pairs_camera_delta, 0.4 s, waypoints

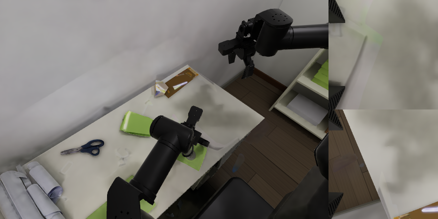R 356 -180 871, 13 53 84, -31 -78 54, 108. L 134 133 859, 21 20 96, 87 40 -28, 108. Camera 775, 0 -57 -82

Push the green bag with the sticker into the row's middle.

R: position x=+0 y=+0 z=+0 rotation rx=+0.0 ry=+0.0 rz=-0.1 | L: position x=-7 y=+17 z=-11 rotation rx=+0.0 ry=+1.7 rz=+2.4 grip=-1
